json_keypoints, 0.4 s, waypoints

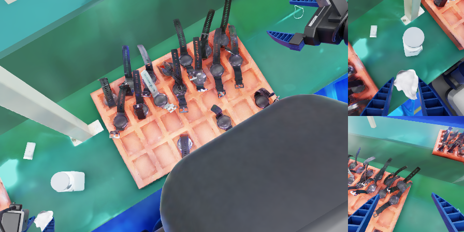R 331 -417 239, 74 31 -60, 37 -93 -1, 102. L 214 349 151, 40 -28 -87, -57 -82 0, 43. Camera 129 26 897, 19 -12 -97, -52 -86 0
{"right": {"points": [242.2, -453.8, 310.5, 308.4, -360.4, 239.6, 353.9, -473.8, 237.9]}, "left": {"points": [166.2, 382.3, 256.1, 196.3, 323.3, 151.2, 232.1, 375.0, 151.3]}}

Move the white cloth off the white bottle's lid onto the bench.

{"left": {"points": [147.7, 388.9, 174.0, 194.8, 353.1, 69.1, 204.3, 370.8, 69.3]}}
